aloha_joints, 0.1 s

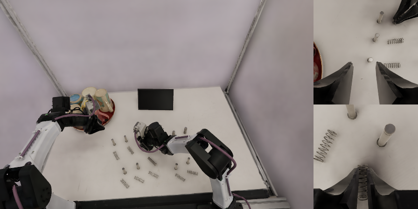R joints 40 113 58 19 -17 -11, 347 39 21, 41 72 -56, 87 -50 0, 14. L joints 4 90 77 -41 49 46, 371 220 194, 39 -74 -55, -88 -48 2, 37. Camera -105 -46 859, 66 -1 -75, -5 -100 -3
[0.068, 1.570, 1.337, -0.713, 0.861, 0.807, 0.42, 0.692, 1.975, 1.012, 0.336, -0.294, -0.198, 0.16]

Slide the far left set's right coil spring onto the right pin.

[0.068, 1.570, 1.337, -0.713, 0.861, 0.807, 0.43, 0.692, 1.976, 0.994, 0.349, -0.295, -0.196, 0.00]
